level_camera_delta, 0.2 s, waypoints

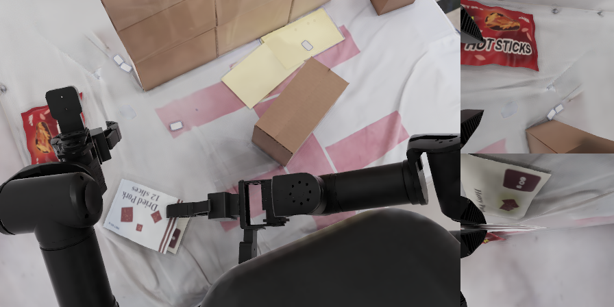R -129 901 86, -96 29 -4, -29 -96 -2, 4. L -299 813 245, -28 81 52, 95 13 30, 79. Camera 976, 0 97 24, 100 0 0

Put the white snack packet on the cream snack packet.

R500515499500500500496 L500500500500500500499
